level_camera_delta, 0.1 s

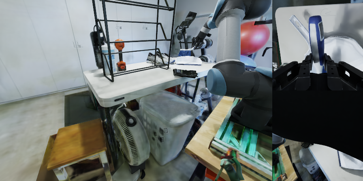R 611 104 1241, -28 91 32, 52 42 -75, 23. Camera 260, -1 43 90, 100 2 0

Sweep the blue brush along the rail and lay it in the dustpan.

R499545499500500500477
